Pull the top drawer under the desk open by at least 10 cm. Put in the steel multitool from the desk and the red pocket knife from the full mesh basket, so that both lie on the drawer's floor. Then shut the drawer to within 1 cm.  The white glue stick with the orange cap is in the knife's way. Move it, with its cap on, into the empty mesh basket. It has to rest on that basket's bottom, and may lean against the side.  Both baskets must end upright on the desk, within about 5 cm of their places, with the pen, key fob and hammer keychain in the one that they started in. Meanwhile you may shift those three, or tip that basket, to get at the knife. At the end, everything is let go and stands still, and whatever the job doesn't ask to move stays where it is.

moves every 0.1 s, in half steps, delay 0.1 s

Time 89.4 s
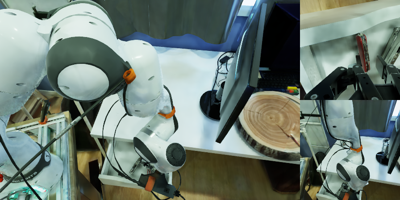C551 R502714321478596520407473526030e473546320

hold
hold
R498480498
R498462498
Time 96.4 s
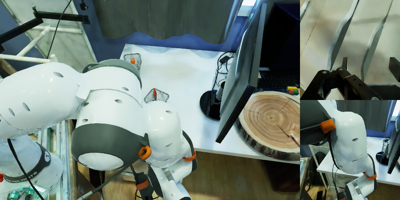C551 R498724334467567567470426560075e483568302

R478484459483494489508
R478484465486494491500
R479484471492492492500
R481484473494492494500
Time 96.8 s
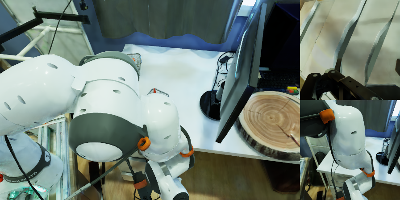C551 R498724332469572562468431564087e482564304

R483486475494494494500
R485486475494494494500
R487486479496494496500
R491488488
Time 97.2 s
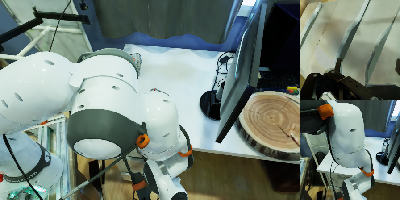C551 R496723330469574560465432565087e482563304

R496494494
hold
hold
R500506502
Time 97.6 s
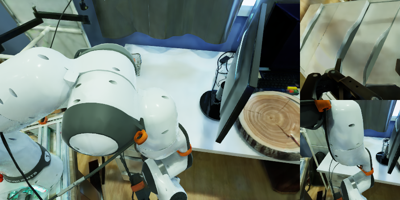C551 R495721328469574559464433565087e481561304

R500506500
R500506500
R500504500
R502504500
R502504500
R502504500
R502504500
R502504500
R502504500
R502504500
R502504500
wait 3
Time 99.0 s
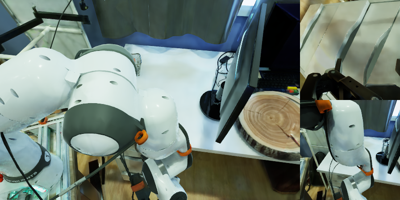C551 R495722329469574559464433565087e481561305

hold
hold
hold
hold
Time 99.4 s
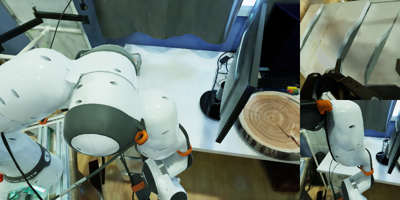C551 R496722329469574559463433565087e481561305

hold
hold
hold
hold
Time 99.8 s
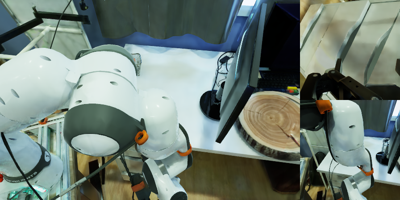C551 R496722329469574559463433565087e481561305

hold
hold
hold
hold
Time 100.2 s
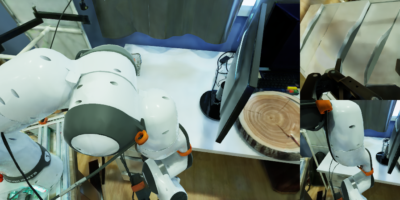C551 R496722329469574559464433565087e481561305

done
